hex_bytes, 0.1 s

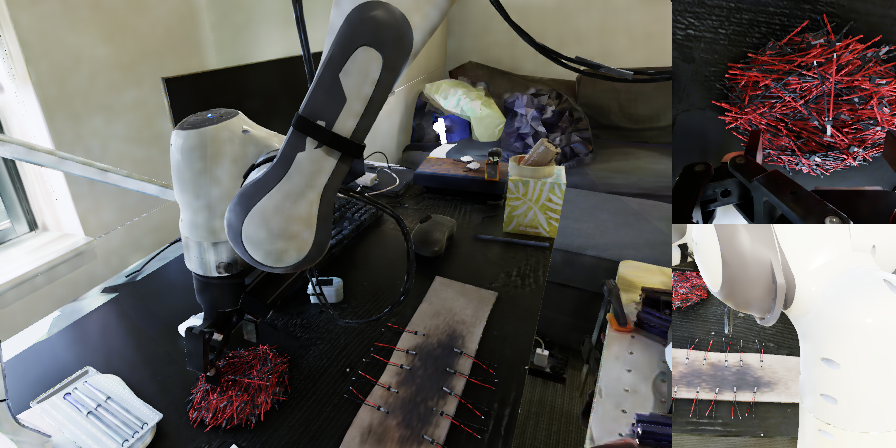R -164 452 505, -6 100 3, -39 0 -92, 88. Camera 497, -2 44 90, 100 5 0

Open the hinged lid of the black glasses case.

7FC7FF7B380080080000C
